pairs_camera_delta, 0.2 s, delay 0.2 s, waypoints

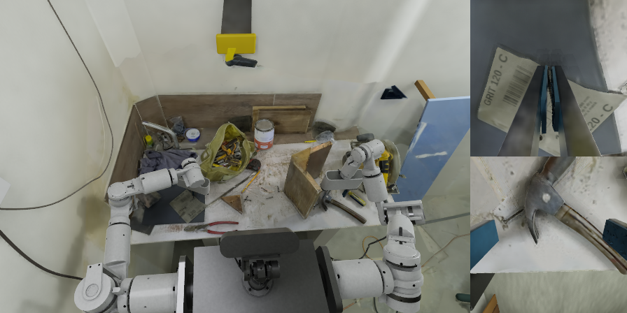R 456 179 1214, 1 58 81, 100 -5 2, 94. L -201 184 1290, -7 50 87, 94 31 -10, 3. Camera 1203, -2 -56 -83

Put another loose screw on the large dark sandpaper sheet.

L: position x=-50 y=+9 z=-10 rotation rx=-3.4 ry=-3.8 rz=-2.2 grip=-3
